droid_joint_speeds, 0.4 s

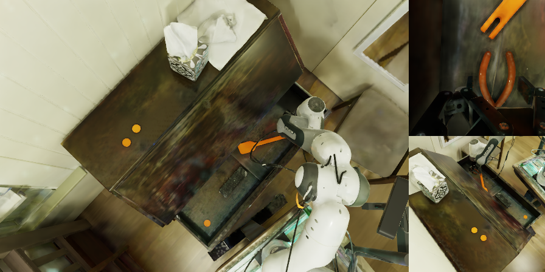R joints -52 56 3 -99 -5 154 27, 414 -479 26, 0 0 -100, 95 31 0, 66. Camera 408 80 1576, 14 -10 -98, -60 -80 0

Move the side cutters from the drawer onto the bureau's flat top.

[0.00, 0.01, 0.00, 0.01, 0.00, 0.00, 0.00, 0.24]
